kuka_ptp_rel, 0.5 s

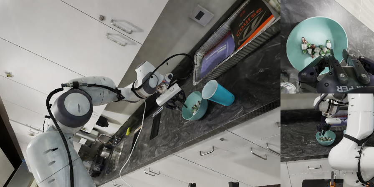R joints -6 37 17 -104 9 133 -31, 605 152 96, -16 26 -95, -49 82 30, 31. Camera 73 -539 541, 57 80 -21, 24 -40 -88

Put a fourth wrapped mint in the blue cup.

PTP_REL {A1 -0.07, A2 4.60, A3 -0.01, A4 1.11, A5 0.02, A6 3.35, A7 -1.11}
GRIP(31.4)
